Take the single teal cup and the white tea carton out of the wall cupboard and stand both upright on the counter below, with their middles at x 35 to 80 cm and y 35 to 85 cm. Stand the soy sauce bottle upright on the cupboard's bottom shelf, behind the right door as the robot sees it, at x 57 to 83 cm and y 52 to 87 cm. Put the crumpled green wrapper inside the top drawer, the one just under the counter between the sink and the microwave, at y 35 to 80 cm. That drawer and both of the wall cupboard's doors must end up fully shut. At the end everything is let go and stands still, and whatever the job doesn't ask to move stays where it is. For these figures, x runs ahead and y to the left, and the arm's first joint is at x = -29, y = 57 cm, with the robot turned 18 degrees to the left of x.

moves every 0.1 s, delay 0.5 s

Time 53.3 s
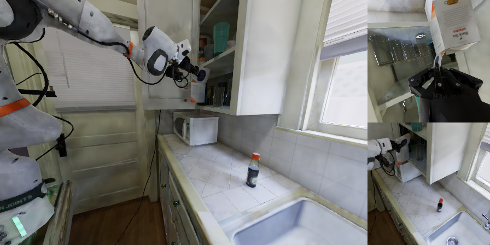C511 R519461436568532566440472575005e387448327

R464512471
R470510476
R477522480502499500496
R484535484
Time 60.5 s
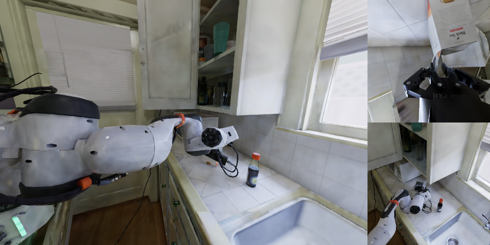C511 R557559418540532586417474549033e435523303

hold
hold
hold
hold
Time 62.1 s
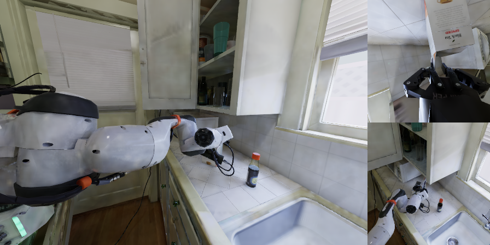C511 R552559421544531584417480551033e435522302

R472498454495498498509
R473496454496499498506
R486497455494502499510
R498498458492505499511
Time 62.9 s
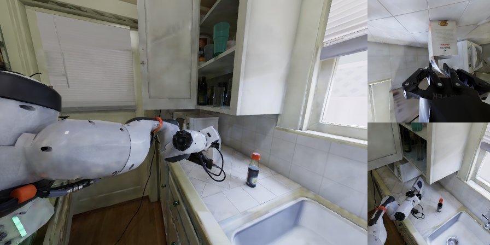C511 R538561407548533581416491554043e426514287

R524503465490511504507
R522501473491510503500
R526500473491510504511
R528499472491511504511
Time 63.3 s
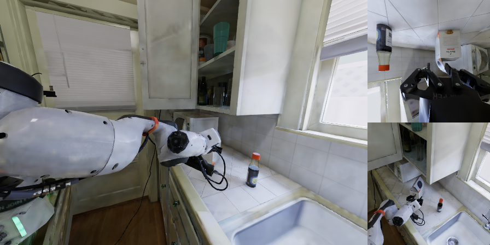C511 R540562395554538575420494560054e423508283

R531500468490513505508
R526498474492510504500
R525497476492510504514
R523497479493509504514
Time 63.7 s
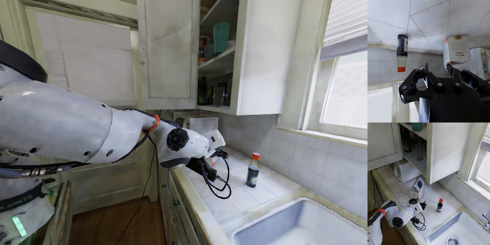C511 R545565384559545567427495568065e422500286

R522500480494508504512
R519500484494507504500
R516500489495505503500
R512500494496504503500
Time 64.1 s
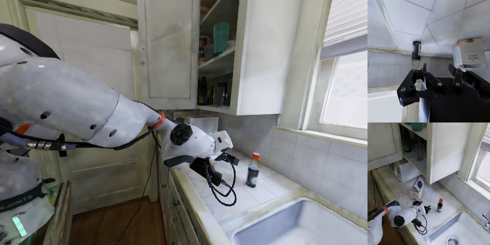C511 R552567374564552556436497577075e423493292

R509500497497503503500
R508501499498502503500
R507502499498501504500
R506503500498501504500
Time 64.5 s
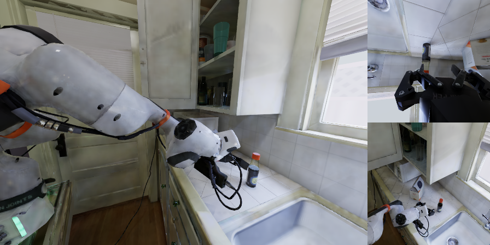C511 R558568366568556547443499582088e423488298

R506504500498501504500
R505504502498501504500
R503503505498500504500
R502502507499499504500
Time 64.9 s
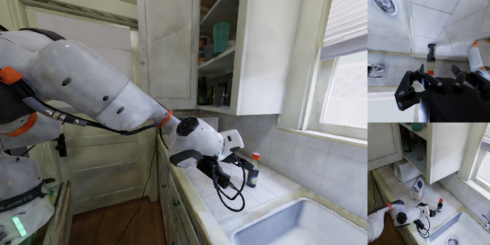C511 R560568362569558543447500585088e424486301

R500502509499498503500
R499503509499498503500
R499504509499498503500
R499504509499498503500
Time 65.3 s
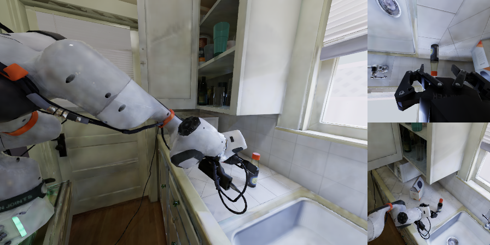C511 R562568360570559540450501587088e424485303

R499503508499498503500
R500501506
R500500502
hold
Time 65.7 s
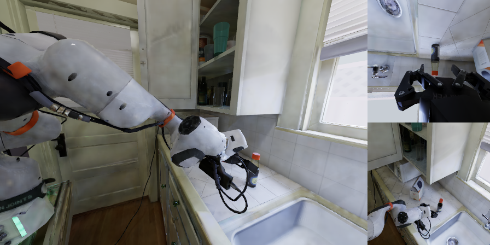C511 R563568359570559539451501587088e425485304

hold
hold
hold
hold
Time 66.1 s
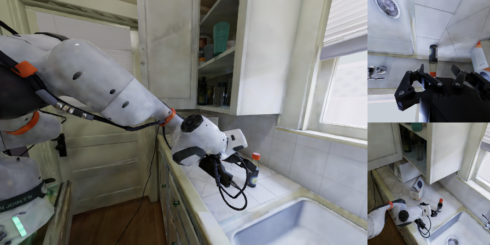C511 R563568362568561540449501586088e425485305

hold
R510508507
R521516512
R532524518
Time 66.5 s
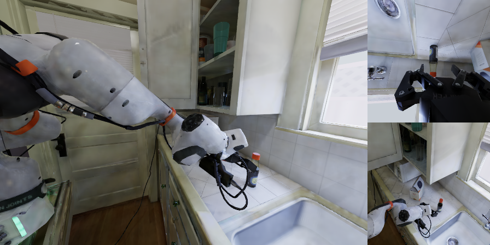C511 R563568361568562540449501586088e425485306

R541529523
R541530522
R541531520502500498494
R540532517502501498494
R536529512502501498486
R532527510501501498492
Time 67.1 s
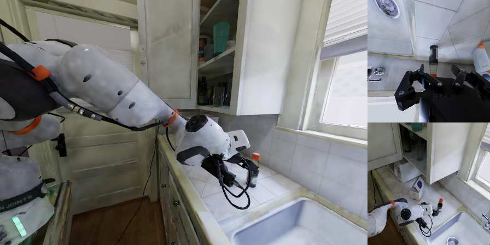C511 R566571364567563539449501586088e428487309

R527523507501500498493
R523520505
R518516502
R515515500
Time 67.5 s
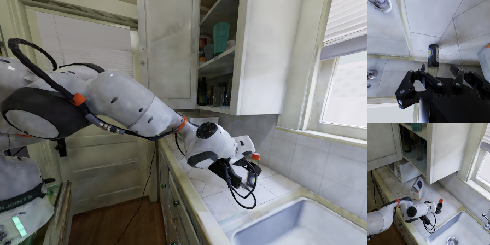C511 R575578370567563540448500586082e434497315

R511513498499500498460
R509512498499500499460
R506511497499500499460
R505510498499500499460
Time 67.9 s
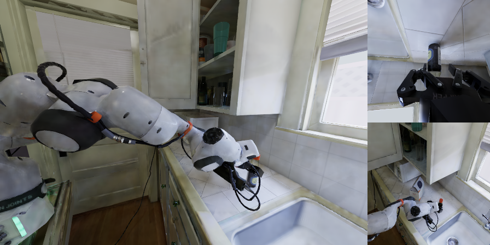C511 R580583374567562540449499586074e437506320

R504510498499500499460
R503511498499499499460
R503511498500499499460
R502511498499499499460
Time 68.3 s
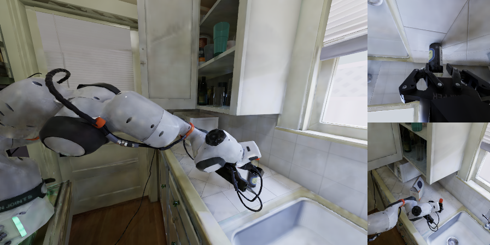C511 R583583374567562540449499586057e438509321

R500511498
R499511499
R498511499
R497511499
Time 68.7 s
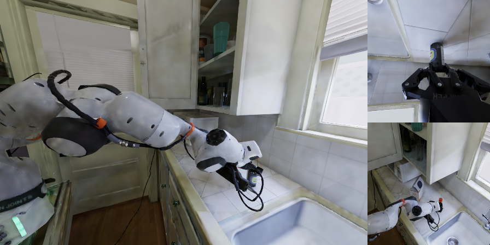C511 R584583374568562540449500586043e438509322

R492501498
R488491498
R483480497
R479469497
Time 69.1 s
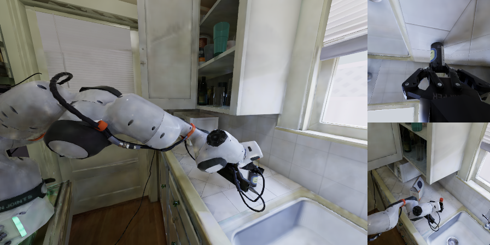C511 R585583374568561540449500586043e438511322

R478465497
R479461497
R483464498
R485469499
R487474500
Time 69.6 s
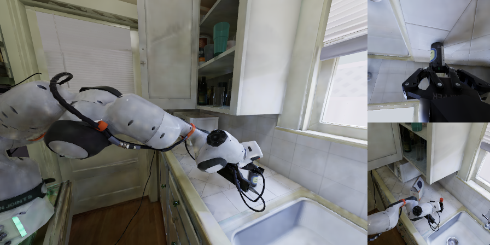C511 R584583374568561540449501586043e438510322

R489477500
R490477500503502500490
R491476499503502499490
R491478500
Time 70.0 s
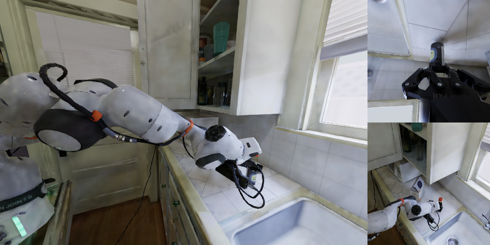C511 R582580373567562540448502585043e437505320

R490485503
R490495506
R491503508
R495507507
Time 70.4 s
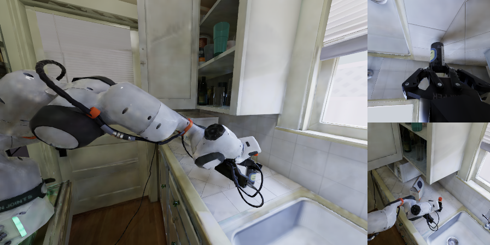C511 R581578373568562540448501586043e436503320

R499506503
R502504500
R504501498
R505500498
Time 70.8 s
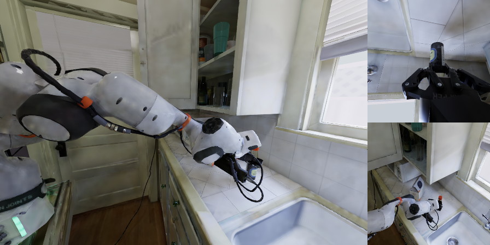C511 R580572372568561540449501586043e435499318

R505500499
R505500499
R504500500
R504500500
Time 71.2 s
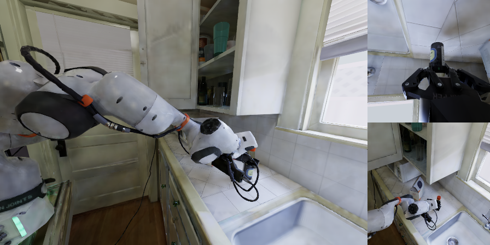C511 R578573373567562541449500586043e434498318

R504501501
R503502501
R502502502
R501501502
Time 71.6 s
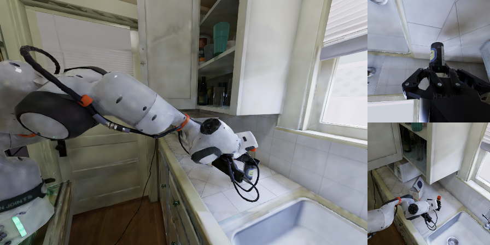C511 R578573373568562540449500586043e434498318

R501500502
hold
hold
hold
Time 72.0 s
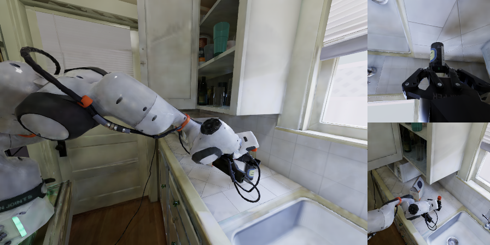C511 R578573372568561540449500586043e434498318

hold
hold
hold
R486494504
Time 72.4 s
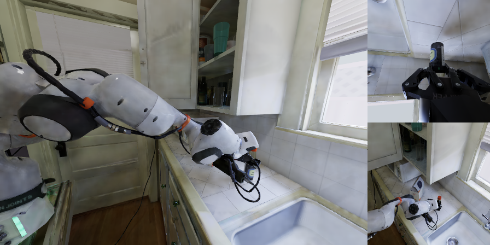C511 R579573373568561540449500586043e435499318

R474488509499501501490
R470486510
R459480512
R452477510500503502490
R446476509499504502490
R452481502499504503490
R449482500498504503490
R448481499498504503490
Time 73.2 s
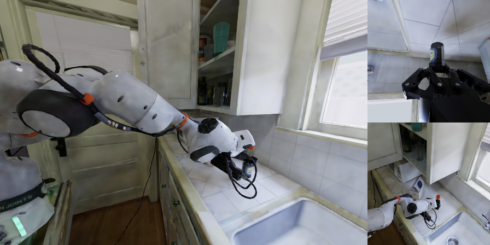C511 R576572376569560541448501586043e434496319

R444479501499504503490
R451483500499504503490
R443476503499504502490
R435469507499505502490
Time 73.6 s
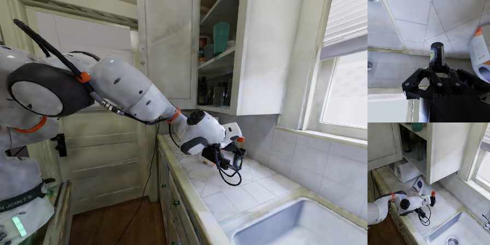C511 R567565382569559541449500586043e429486320

R431458514499505502490
R429448519499505502490
R444459511498504502490
R452453509498505502490
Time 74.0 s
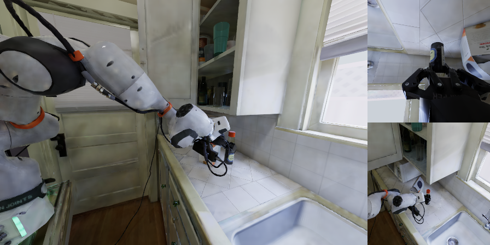C511 R557560385569560540450500587043e423476322

R459450509498505502490
R467442512498505503490
R471434516498505503490
R475428517498505503490
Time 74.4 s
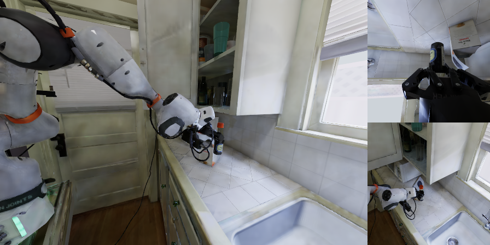C511 R544549393570560539452500587043e413464327

R479425517499505503490
R483425517500505502490
R486428516499505502490
R491432516499505502490
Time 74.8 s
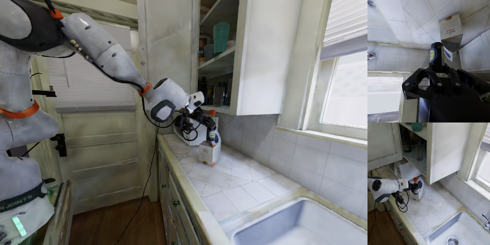C511 R535533400571560538453500588043e400454334

R494434517499505502490
R509450516499505502490
R522464515499504502490
R528481511499504502490
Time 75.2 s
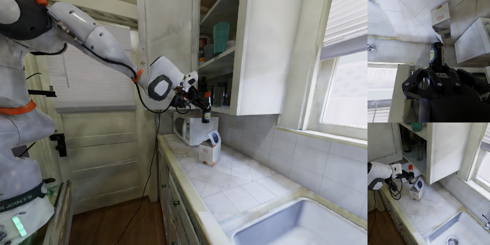C511 R530510409571560536454500589043e386448340

R540497511500503502490
R549507513500502502490
R546510511500502502490
R550511512
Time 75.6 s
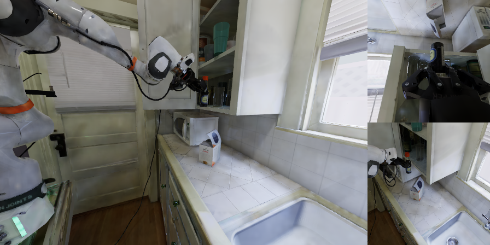C511 R528489417572560534456501590043e382447341

R552509512
R545506510
R546506511
R544505510
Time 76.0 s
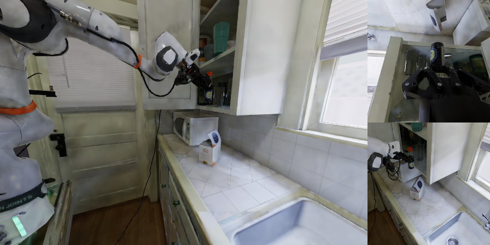C511 R536485421572561533457501590043e389450342

R542505509
R533504506
R530505504
R526506502
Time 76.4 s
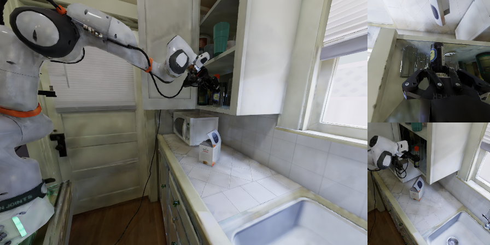C511 R547487425571561534457501590043e401457345

R524506501
R521506500
R517508498
R513510496
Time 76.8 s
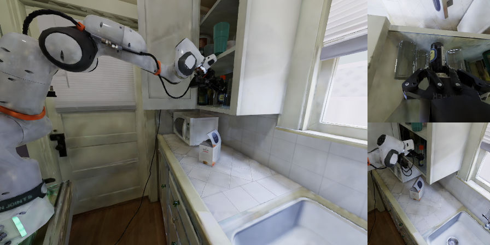C511 R556488429571561534457500590043e410464348

R511512495
R509510494
R507510494
R506510494
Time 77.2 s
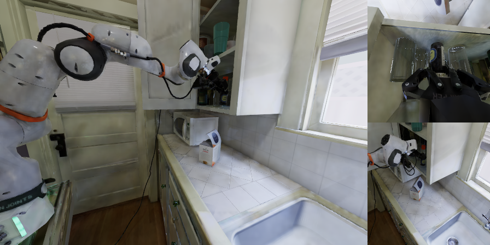C511 R561489431571561534457499590043e415469350

R506508494
R506506494
R505505494499502499529
R505504494499502499529
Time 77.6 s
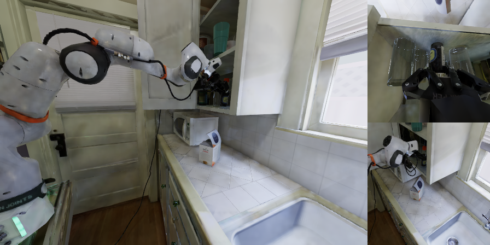C511 R562491432571561534457499590043e417471351

R505504494499502499529
R505505494499502499521
R504508494499502500512
R503508496
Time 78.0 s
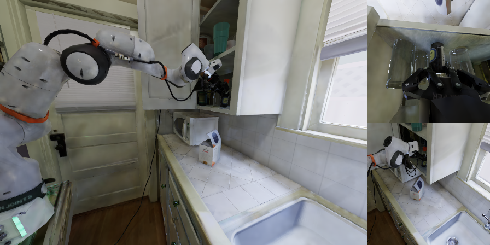C511 R562492432571562534457499590043e417471351

R502507499
R500505500
R499502501
hold
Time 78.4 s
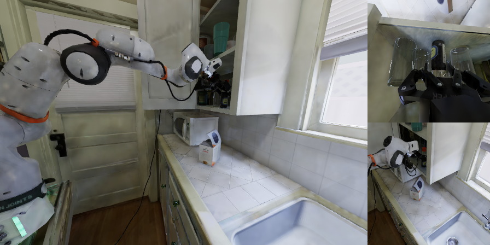C511 R563491431572561533458500591070e417471351

hold
hold
hold
hold
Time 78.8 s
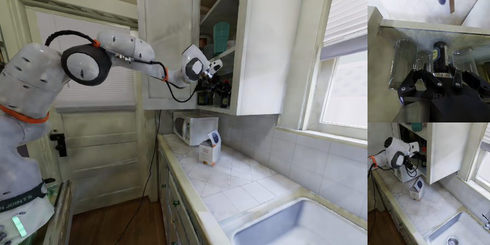C511 R564493430572562532459500591072e418472351

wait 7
R486495493
R474490487
R473490487
R465488482499500501507
R458488482500500502507
R452488481501500502505
R448488480501499503510
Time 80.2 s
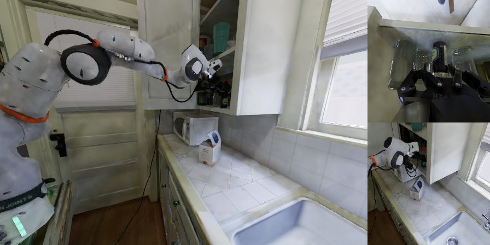C511 R563492430572561533459500591072e416471350

R445488479500499502510
R445488479500499502507
R442479479500499500500
R439470479500499498500
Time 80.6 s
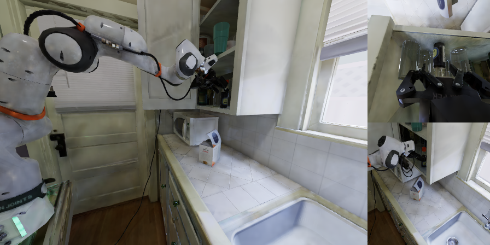C511 R556487426573560531459502591079e409462347

R446456484501499495500
R453445489501500492500
R466437497502501489500
R477434503503501487500
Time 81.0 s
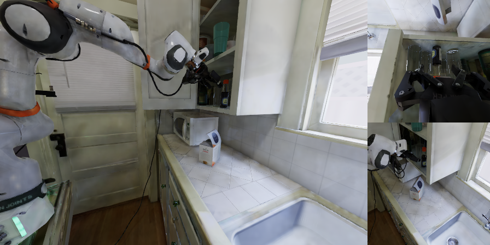C511 R543482420573560532460499592089e395453342

R487433508505501487500
R493432510506501486500
R497430511506502486500
R499426512506502485500
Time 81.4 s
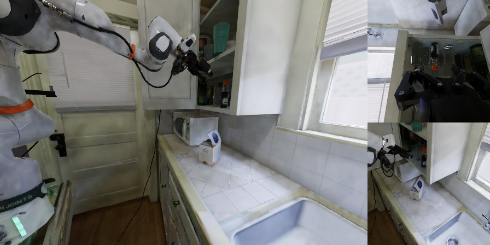C511 R530467415577555532462499592089e379446341

R500426512506502486500
R501426512506502486500
R503440510505501489500
R504452509504500492500
